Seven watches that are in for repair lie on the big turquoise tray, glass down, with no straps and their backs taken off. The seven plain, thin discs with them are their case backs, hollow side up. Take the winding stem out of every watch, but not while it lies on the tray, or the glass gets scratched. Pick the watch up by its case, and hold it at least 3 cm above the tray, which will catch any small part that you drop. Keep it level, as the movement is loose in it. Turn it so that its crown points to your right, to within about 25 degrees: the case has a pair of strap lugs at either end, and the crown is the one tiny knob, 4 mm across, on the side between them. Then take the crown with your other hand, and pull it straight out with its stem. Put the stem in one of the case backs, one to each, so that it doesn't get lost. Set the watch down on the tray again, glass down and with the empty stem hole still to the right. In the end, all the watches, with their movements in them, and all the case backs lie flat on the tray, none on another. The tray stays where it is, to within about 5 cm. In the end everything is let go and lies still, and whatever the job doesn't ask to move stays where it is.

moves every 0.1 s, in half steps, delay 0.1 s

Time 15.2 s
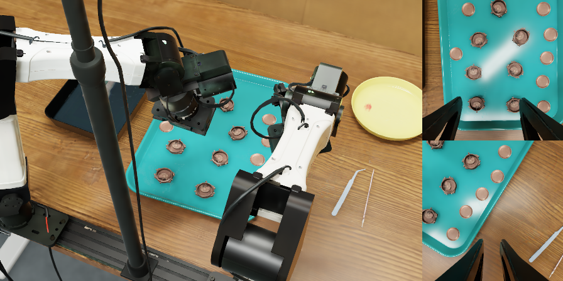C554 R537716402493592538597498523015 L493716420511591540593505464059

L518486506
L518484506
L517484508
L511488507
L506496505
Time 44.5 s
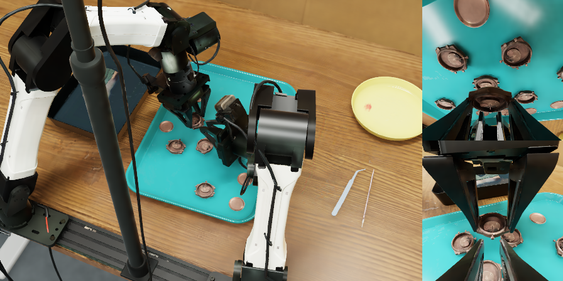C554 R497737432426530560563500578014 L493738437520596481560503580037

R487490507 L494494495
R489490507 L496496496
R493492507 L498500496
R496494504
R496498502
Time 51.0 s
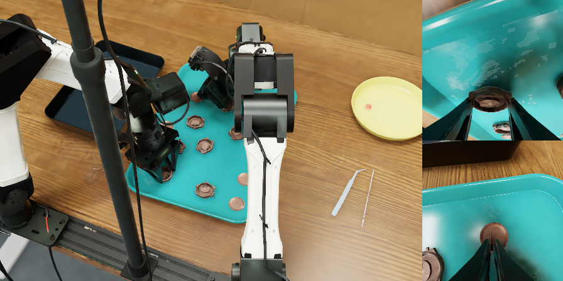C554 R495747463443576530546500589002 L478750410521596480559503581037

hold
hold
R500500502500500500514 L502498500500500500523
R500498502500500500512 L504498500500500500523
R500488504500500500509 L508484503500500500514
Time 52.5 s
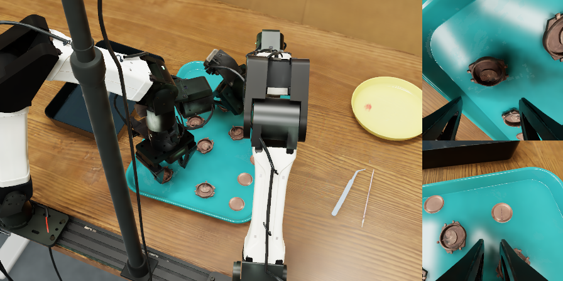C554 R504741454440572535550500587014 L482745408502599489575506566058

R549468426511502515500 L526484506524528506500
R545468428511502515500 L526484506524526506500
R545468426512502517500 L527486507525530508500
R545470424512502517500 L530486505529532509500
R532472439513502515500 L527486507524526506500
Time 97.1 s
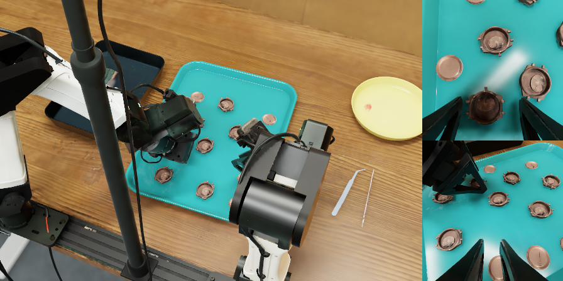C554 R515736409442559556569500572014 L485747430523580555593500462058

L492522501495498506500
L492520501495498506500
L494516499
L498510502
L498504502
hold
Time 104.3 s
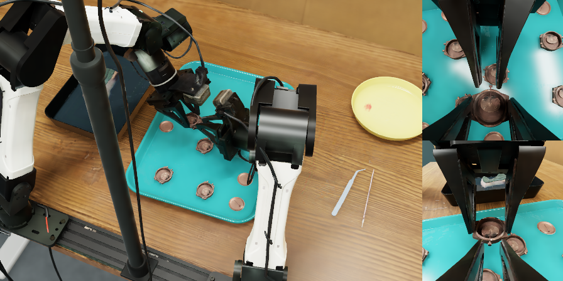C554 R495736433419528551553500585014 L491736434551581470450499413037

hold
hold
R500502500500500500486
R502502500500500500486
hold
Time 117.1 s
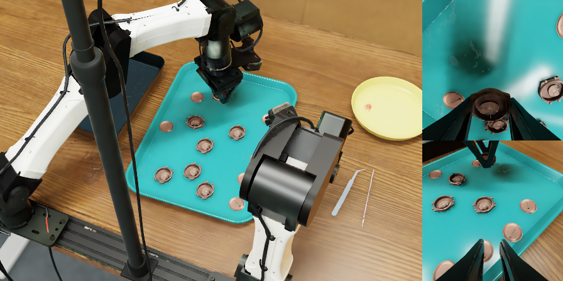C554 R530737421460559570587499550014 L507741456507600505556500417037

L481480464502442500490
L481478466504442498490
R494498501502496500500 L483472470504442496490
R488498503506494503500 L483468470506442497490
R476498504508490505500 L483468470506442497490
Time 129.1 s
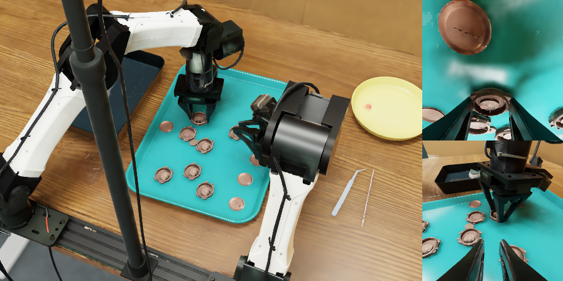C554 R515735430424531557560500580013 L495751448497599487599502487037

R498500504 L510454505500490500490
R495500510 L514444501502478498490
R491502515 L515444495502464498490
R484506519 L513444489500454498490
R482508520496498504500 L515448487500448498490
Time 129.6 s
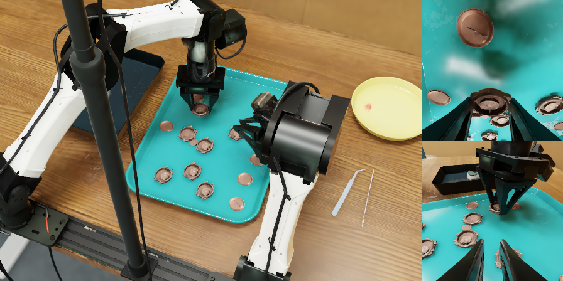C554 R515734431425530558561498579013 L496744449496599486600504496037

R476512522494498503500 L517450486502446496490
R476514524494498503500 L517456486503444494490
R475512526496498504500 L513456485505444492490
R475512526494498503500 L510458483503444492490
R475510528494498503500 L504460480503444494490
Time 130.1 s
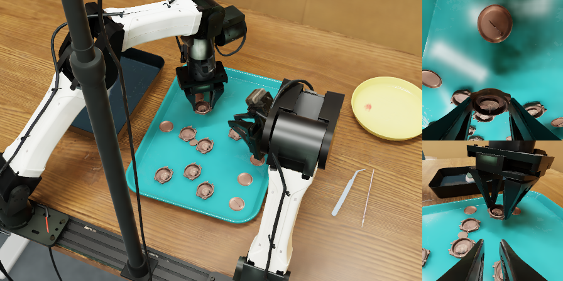C554 R512735434424529558560498580013 L497742450499599486596505528037

R475506530 L504466480500444496490
R477504532 L502468482500444498490
R477506532 L504468484500444496490
R475508532 L504468484500444496490
R475508532498500502500 L502466484500444496490
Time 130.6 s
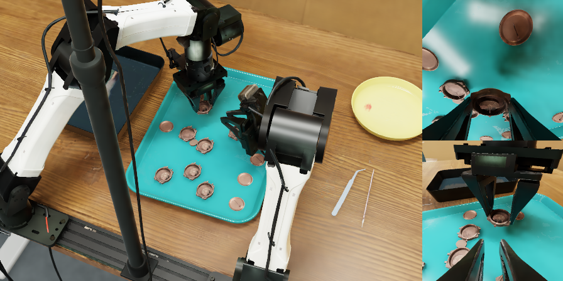C554 R508735437423529557560499580013 L498742450502599488581505558037

R475508532 L502466484501446494490
R481508526 L502466484501460494490
R484506525 L502466482500468496490
R484504525 L502468484500472496490
R481504526500498500500 L502470484500476496490
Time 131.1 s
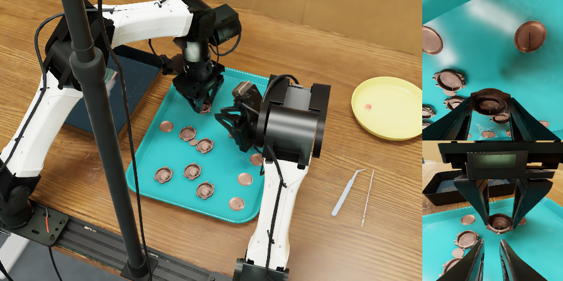C554 R505735440423528557560501580013 L497741450505599490563505577037

R479506526 L502470484503482494490
R477506526 L504468484503490494490
R482506522 L502468484503494494490
R488506519 L502468484
R492506517 L502468484
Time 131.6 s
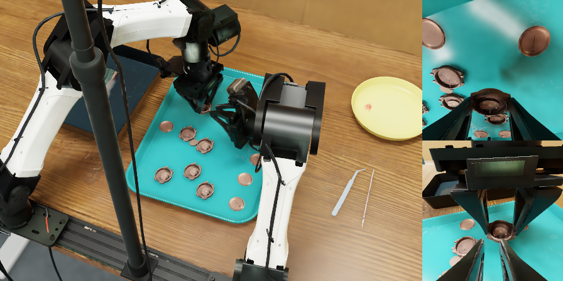C554 R502735441423528557559501581013 L497741450506599490556505583037

R492506517 L505472486
R492504517 L505484488
R492504517 L501498492
R493504511 L498504496
R495502506
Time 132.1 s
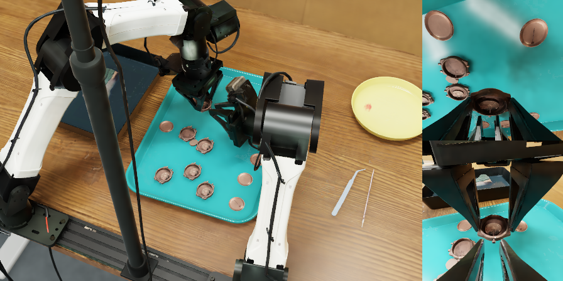C554 R502736443423528557559501581013 L498737449508599492556502583037

R498502504
hold
hold
hold
hold
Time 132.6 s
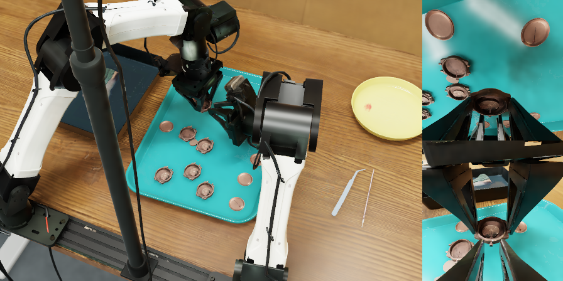C554 R501736444423529557559501581013 L498737449508599491556503583037

R500500500500500500486
R500500500500500500486
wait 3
R504500496
R509500493
R517500488
R526500480
R533500473
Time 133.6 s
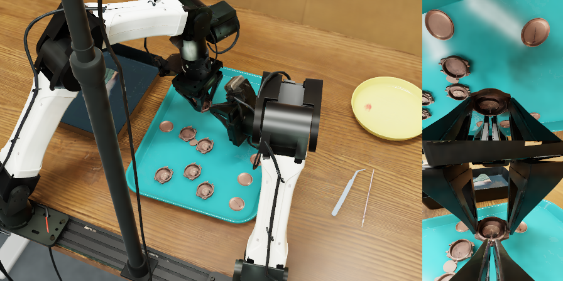C554 R501736443422529556559501581002 L498737448508599491556503583037

R541498468
R544498460499506492498
R537494451498508484498 L500500504
R534492437494512475498
R538496435493516467498
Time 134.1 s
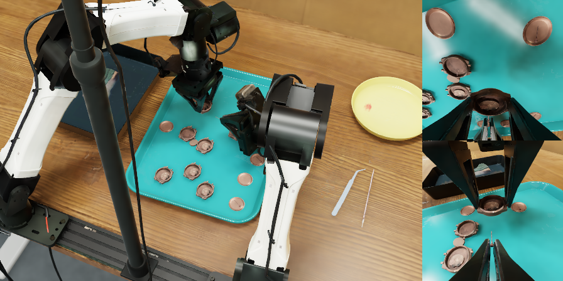C554 R508739437425536556562507578002 L498738448508599491556503583037

R543504426491520463498 L506506505
R546512420489520463498 L509512507
R536512439493516471498 L509512507
R536516439491516473498 L515524511
R535520429485516472498 L521534514
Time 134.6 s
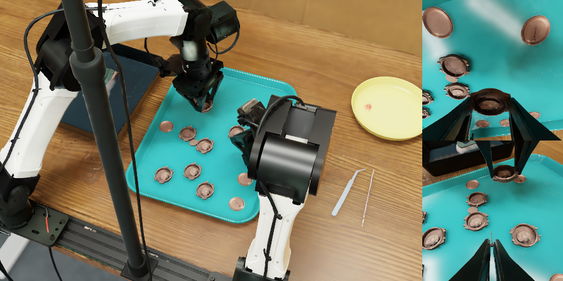C554 R513739424439554558570503571002 L498738449509599491556502583037

R530516435488514477498 L519536514
R529514445490514477498 L517542512
R527520446486514479498 L519540512
R524522442484514480498 L519538512
R522516458489510485498 L515534507
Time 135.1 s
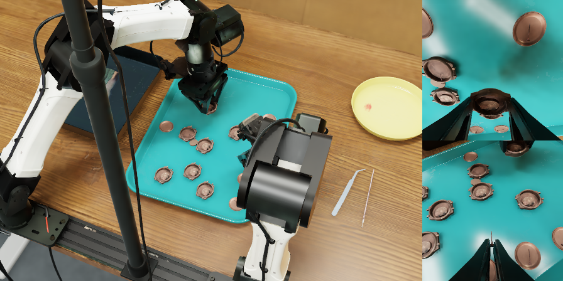C554 R517742413452567556576502565002 L501742451509599491556502583037

R520516462491510487498 L513532507
R516520463491510489498 L515532507
R512520463491508489498 L515534507
R511518465491508491498 L514534505
R507514469492506495498 L512530505
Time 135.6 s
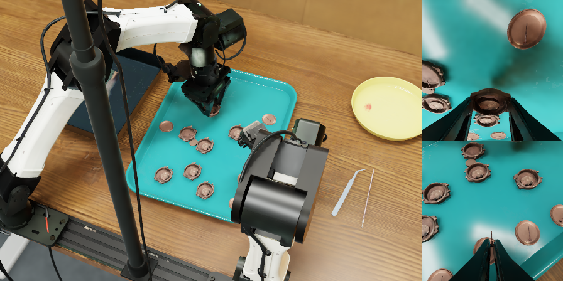C554 R520744409460574554580499561002 L502745452509599491556502583037

R502516474494504497499 L510528503
R502520478 L510528503
R500524480 L508530501
R498522480 L504530500
R496520476494502501498 L502528498
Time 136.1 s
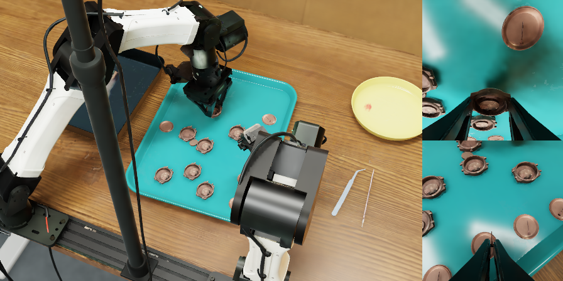C554 R521745408463575554580497560002 L503747453510599492556501583037

R498516478 L500528496497500506490
R498514480 L500528496497500506490
R498514480 L500528496497500506490
R498514480 L502520498
R498510484 L504508500
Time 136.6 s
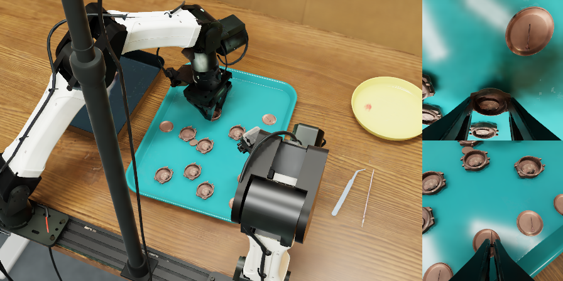C554 R521747407463576553580498559002 L503750452508599490556503583037

R501504492 L506496503
L504498502
R502496500
hold
hold
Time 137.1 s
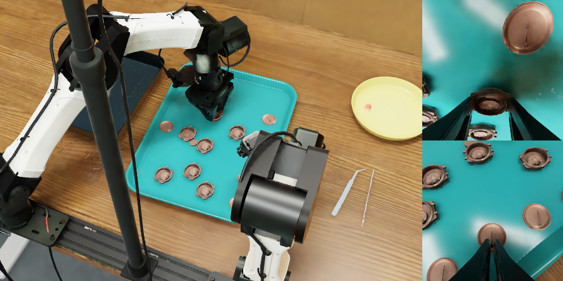C554 R521748405463577552581499559002 L504750452508599491556503583037

hold
hold
hold
hold
R500500500500500500514 L500498500500500500523
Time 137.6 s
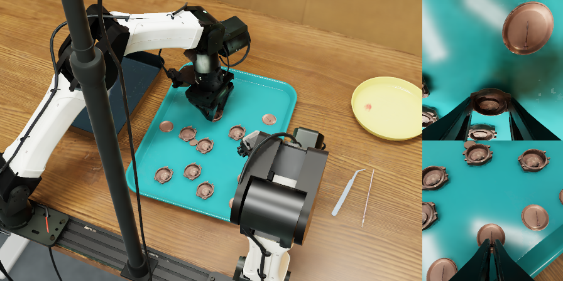C554 R521747406463577553581499559002 L504750452508599491556503583037

R500498502500500500512 L502498502500500500523
R500488504500500500509 L506486505500500500514
R499480506 L509478507
R495462514506496503500 L508470505
R488446525512492505500 L506468505
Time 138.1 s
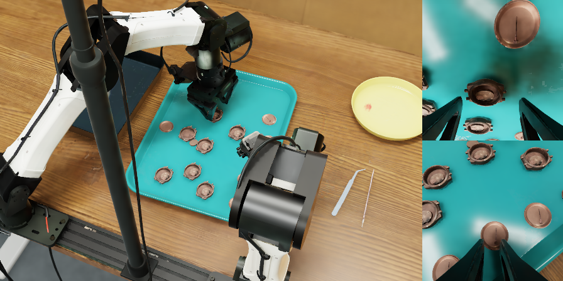C554 R520747404462577551581500559014 L505748454509599492556502583058

R479434534517488508500 L487480487498504500500
R470430537521484512500 L471494471498506500500
R469446531521484514500 L445502449498508502500
R467460525519484514500 L437486440500510498500
R470470521517484512500 L443470444502512496500
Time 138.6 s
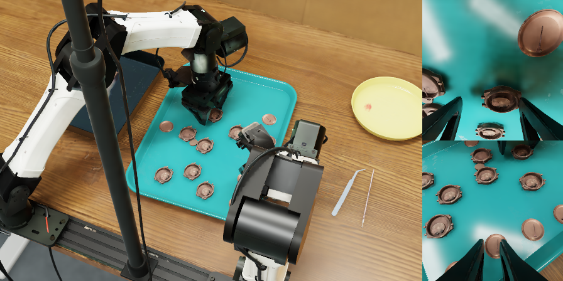C554 R518740407457572555579500561014 L500749449506599490556505583058

R472478515511486509500 L454474453502510496500
R473484511509486509500 L461482462502510496500
R475488512509486509500 L463484466500508498500
R475490510509486509500 L465484469500508498500
R475496506505486509500 L472482473502506496500
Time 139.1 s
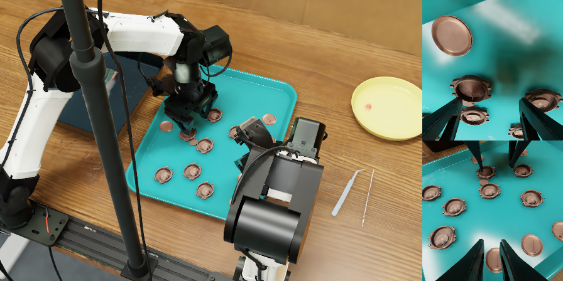C554 R516737409452566558576498565014 L493748442506599489559505581058

R478498504505488507500 L476482476502506496500
R478500504503488506500 L478482478502506496500
R478500502503488506500 L480484480502506496500
R478502500501488506500 L482484482502506496500
R476502502505486507500 L487484487502506496500
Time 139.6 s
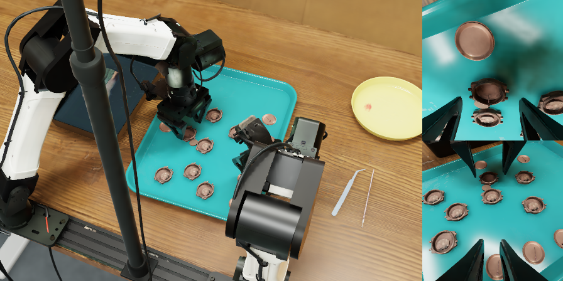C554 R515736410449563558575499566014 L489748439506599489560505580058

R472502503507486509500 L489484489502506496500
R472502499503486508500 L491484491
R474504494499488508500 L491484491
R478504494499490506500 L491482491
R480506494500492504500 L495484493
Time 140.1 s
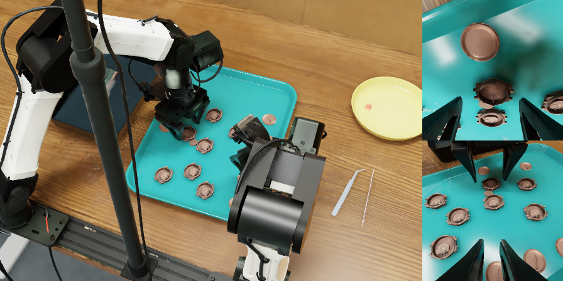C554 R514736411446560559573498568014 L489747438507599490561504579058

R482506494498492504500 L496492496
R482506496498492504500 L496500496
R488504499500494504500 L498502496
R492500499
R496498502
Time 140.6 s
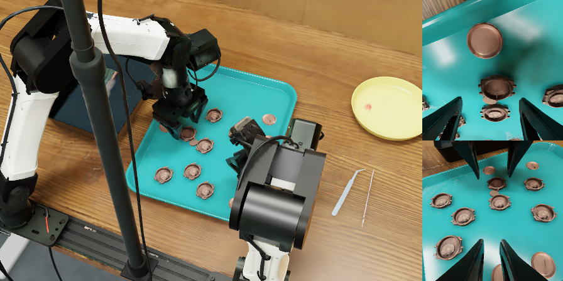C554 R512737410443560557571500570014 L488746437507599491562503578058

hold
hold
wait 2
L502508502
L504516504
L504516504
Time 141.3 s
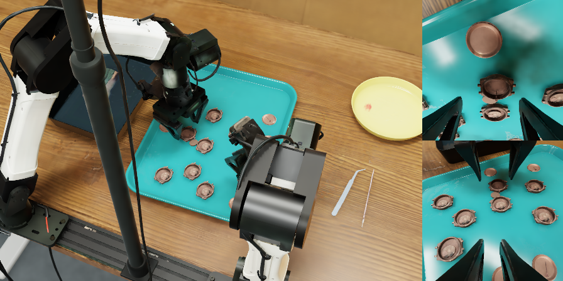C554 R511736410443559557570500571014 L488746438508599491562502578058

L500522502
L500528502
L500532502496502504500
L498538500495502506500
L498542502495500508500
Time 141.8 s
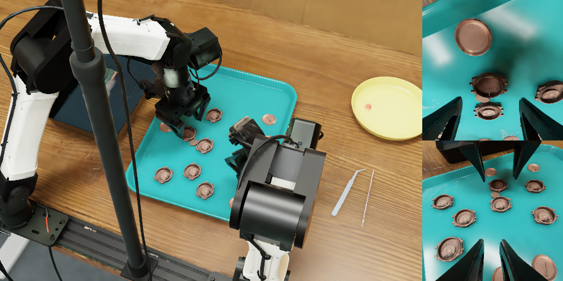C554 R511736410443559557570500571014 L490746439510599493563499578058

L496540500495500508500
L496534500495500508500
L496528500495500506500
L496528500495500506500
L496528500495500506500
L496528500495500506500
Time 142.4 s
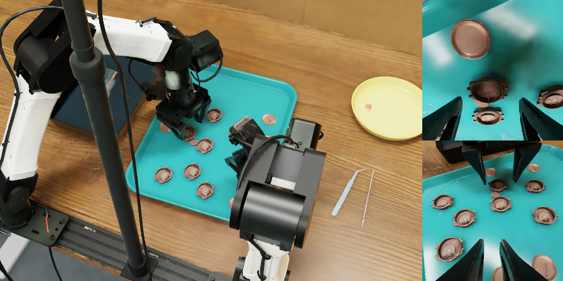C554 R511736410443559557570500571014 L490748439509599492563500578058

L498522500
L500510502
L502500504
L502498504
L502498504
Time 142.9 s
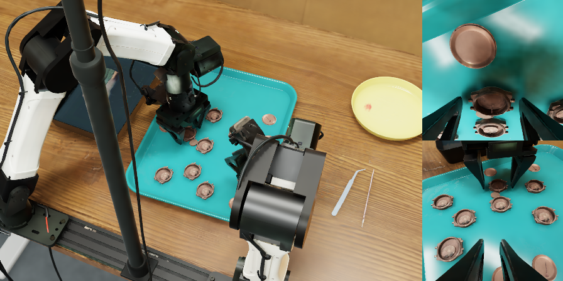C554 R511736410443559557570500571014 L489751438507599490563503578058

L504498502
L504498502
L504498502
L504496504
L502496502
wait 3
L500500500500500500469
L500500500500500500469
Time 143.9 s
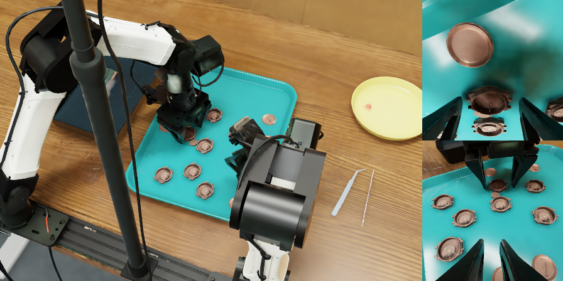C554 R511736410443559557570500571014 L490751439507599490563503578050

L500500500500500500485
L500500500500500500492
L500500500500500500492
L500500500500500500492
L504488502
L508476505
R489498505505496507500 L497458492500498498490
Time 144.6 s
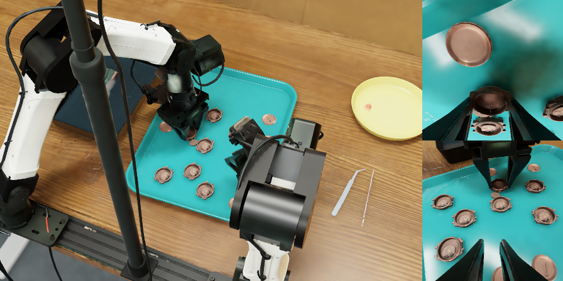C554 R511736410443559557570500571014 L490750439507599490563503578037

R479498508511492511500 L480448476500496498490
R457498512514488521500 L462438458500492498490
R437498512511484529500 L451428445502490498490
R443500505503488528500 L459444450502492498490
R437502506499488530500 L471466463500492500490
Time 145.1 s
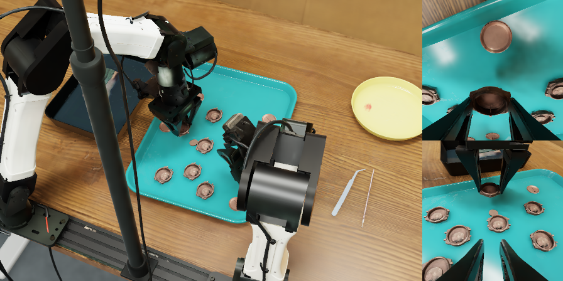C554 R506736416436547561565491575014 L486741435508599491561502579037

R432500514501488530500 L480482476498490502490
R437504510495490530500 L482488480498490502490
R447508505487494527500 L484488482500492502490
R457506508488496521500 L484488482500494500490
R461506510488496517500 L486490483
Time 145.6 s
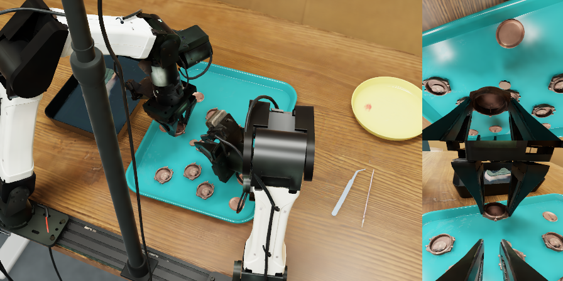C554 R494735421426532559560492580014 L484738433509599491558502581037

R468504515491498513500 L484490482
R478498520495500512500 L485490485500496500490
R486494525497502508500 L487490485
R489494527498504504500 L489490487
R489492527 L489492487
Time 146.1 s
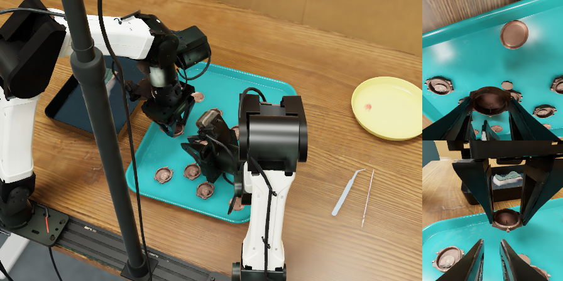C554 R487737421422529555557500582014 L483738432509599491557502582037

R489492529 L489492487
R491492529500506500500 L493492489
R495494528500506500500 L497494494
R500494526502506500500 L498500496
R504494522500506502500 L498502498
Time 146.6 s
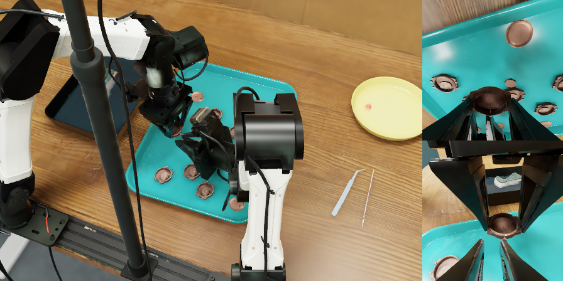C554 R484736423421529555557500582014 L482737430509599492556502583037

R504494520500506500500
R504492520502506500500
R504492520502506500500
R504494518
R507494515
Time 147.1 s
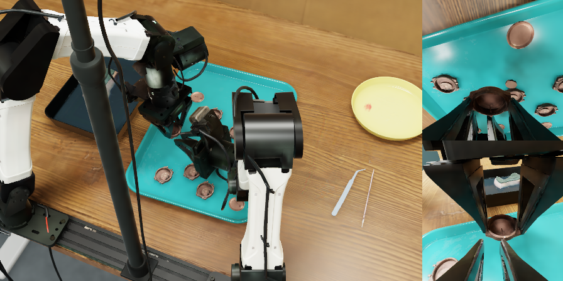C554 R484736423421529554557501582014 L482737431509599492556502583037

R507496513
R507496511
R507498511
R505498509
R503498506 L500500496
R503498506 L500500496
R504498504 L500500496
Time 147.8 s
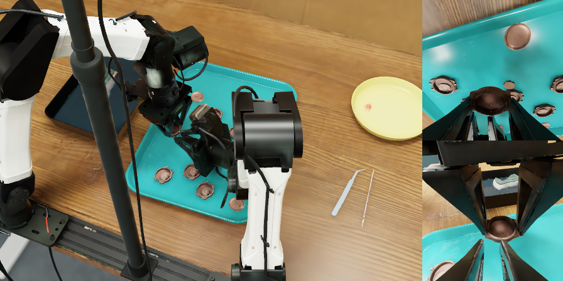C554 R484736424421528555557501582014 L482737431509599493556501583037

R502498504 L500500496
R502498504 L500500496
R502498504 L500500496
R502498504 L500500496
R502500502
R502498502 L500500496
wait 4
R508498505
R513498507
R519496510
R521496510
R517496512 L502500496
